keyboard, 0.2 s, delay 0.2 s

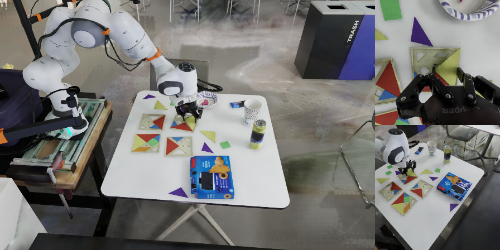R 11 897 1086, 5 99 16, 96 0 -27, 58. Camera 920, 0 65 76, 100 0 0

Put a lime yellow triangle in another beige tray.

> x3
